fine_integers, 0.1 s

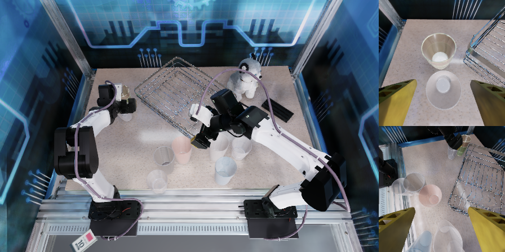R 242 -21 233, 24 64 -73, 95 -31 3, 92. L 449 324 111, 70 3 -71, 4 -100 0, 92. Camera -173 3 961, 51 1 -86, 0 -100 -1
24203,-2097,23343,-20884,-15345,-8586,9240,44905,32356,11066,-28900,-552,-11918,9195

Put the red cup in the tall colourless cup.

22466,1905,21045,-17810,-17545,-7182,9288,44907,32356,11068,-28894,-580,-11950,9255
